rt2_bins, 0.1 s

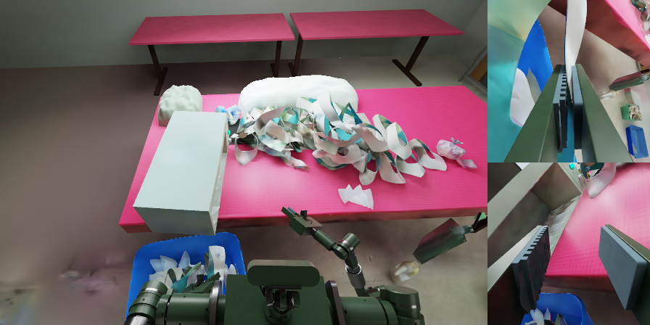R 428 -105 175, 76 61 -23, 35 -67 -65, 37. L 174 213 40, 67 -54 -51, -7 -73 68, 4. Camera -101 76 1132, 65 2 -76, 2 -100 -1

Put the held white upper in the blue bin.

0 128 128 128 128 128 128 148 128 128 128 128 128 128 255
